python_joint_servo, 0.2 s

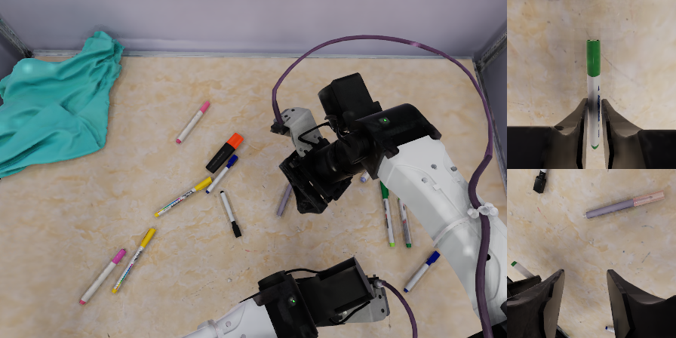R joints 22 112 99 -64 -23 -23, 349 -111 127, 3 45 -89, 73 -62 -29, 48. L joints -67 117 89 -40 3 16, 176 -104 52, 9 -36 -93, -99 -12 -5, 12. Camera 163 -17 747, 36 1 -93, 1 -100 -1
right.servo_j([0.375, 1.959, 1.727, -1.116, -0.404, -0.401])
right.gripper.move(0.048)
left.servo_j([-1.161, 2.047, 1.551, -0.695, 0.051, 0.280])
left.gripper.move(0.012)

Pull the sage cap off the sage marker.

left.servo_j([-1.148, 1.897, 1.462, -0.643, -0.059, 0.492])
left.gripper.move(0.000)
